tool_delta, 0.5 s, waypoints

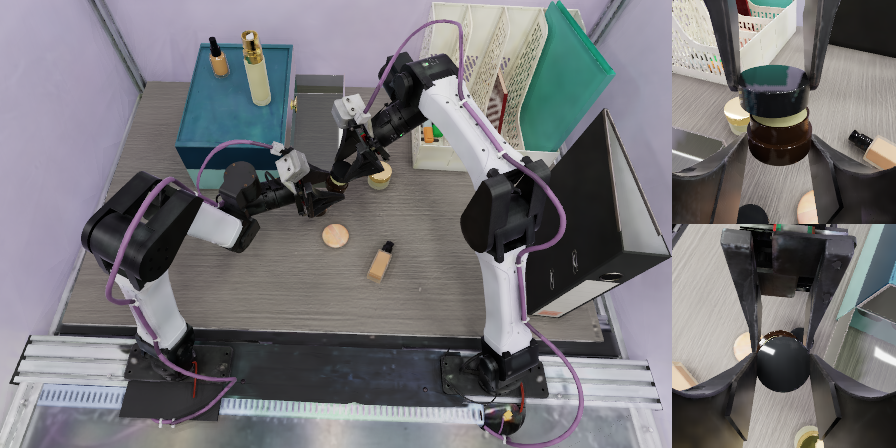R 24 637 474, -81 50 -29, -38 -8 92, 43. L 9 694 469, 95 -5 30, 31 4 -95, 45. Camera 834, 1 88 48, 100 -1 0

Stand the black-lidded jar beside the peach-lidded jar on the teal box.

R475575498476484501457 L500490488507496496455
